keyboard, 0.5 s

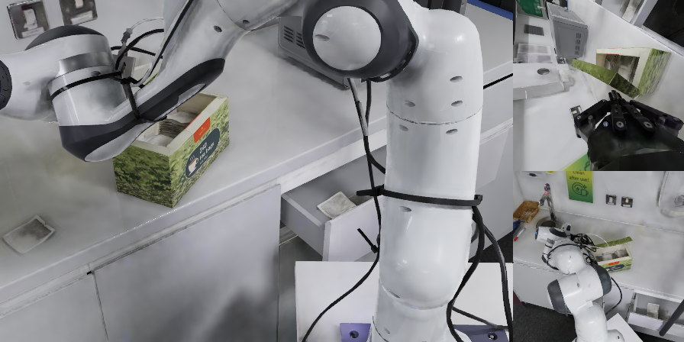R -250 575 991, 27 54 80, -17 84 -51, 0. Camera 784, 0 59 81, 100 0 0

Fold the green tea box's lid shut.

> d27 f35 s10
